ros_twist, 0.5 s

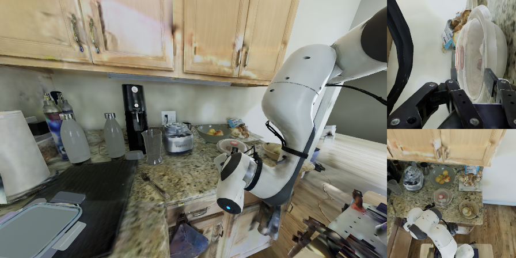R 493 217 83, 70 -71 0, -2 -3 -100, 41. Camera 83 654 392, 87 -38 -31, -38 -92 4

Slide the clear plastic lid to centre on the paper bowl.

twist: {linear: {x: 0.000, y: 0.000, z: 0.000}, angular: {x: 0.01, y: 0.01, z: 0.00}}
gripper: {position: 0.042}
